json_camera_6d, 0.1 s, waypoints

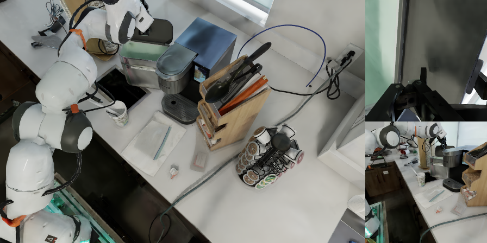R -150 -439 1069, 21 -13 97, 0 -99 -13, 61. Camera 1056, 0 -46 -89
{"arm": {"position": [-0.150, -0.439, 1.069], "rotation": [-0.979, -0.031, 0.203, 0.004, -0.991, -0.131], "gripper": 0.061}}

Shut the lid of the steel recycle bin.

{"arm": {"position": [-0.160, -0.408, 1.042], "rotation": [-0.981, -0.018, 0.194, -0.005, -0.993, -0.119], "gripper": 0.032}}
